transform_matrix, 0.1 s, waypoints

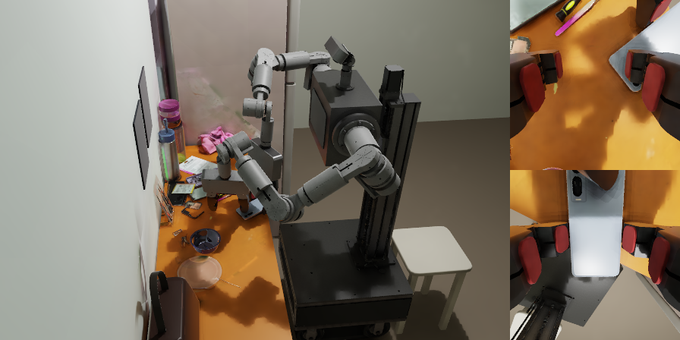R 310 -1 17, 7 2 -100, 46 -89 2, 69. L 445 20 35, -5 -46 -89, -98 20 -5, 106. Camera 493 1561 1273, -8 -82 -56, -99 10 0
right matrix: 0.887 0.457 0.071 0.310 0.457 -0.889 0.019 -0.001 0.072 0.015 -0.997 0.017; gripper: 0.069
left matrix: -0.203 -0.978 -0.049 0.445 -0.865 0.202 -0.459 0.020 0.459 -0.050 -0.887 0.035; gripper: 0.106

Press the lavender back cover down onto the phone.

right matrix: 0.886 0.459 0.074 0.310 0.459 -0.888 0.018 -0.002 0.074 0.019 -0.997 0.019; gripper: 0.070
left matrix: -0.202 -0.978 -0.054 0.445 -0.866 0.204 -0.456 0.020 0.457 -0.046 -0.888 0.035
